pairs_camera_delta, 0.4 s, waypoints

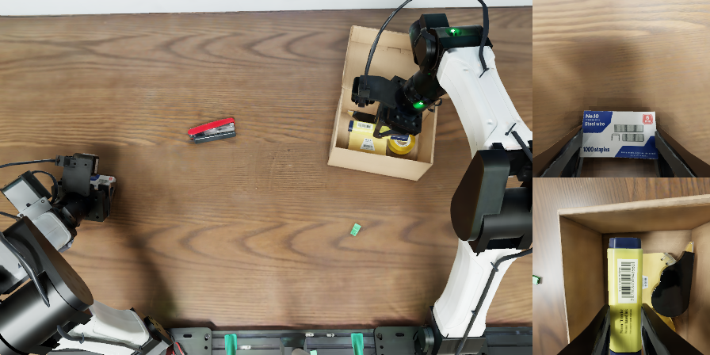R 219 -96 858, -32 38 87, 22 -86 46, 24. L -350 16 932, 13 -39 91, 99 13 -8, 51. Camera 895, -1 -33 -95

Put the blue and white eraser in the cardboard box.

R: position x=-7 y=+24 z=+49 rotation rx=-5.0 ry=-0.9 rz=-0.9 grip=-12 | L: position x=+12 y=-29 z=-46 rotation rx=+2.1 ry=-2.5 rz=+1.1 grip=-13
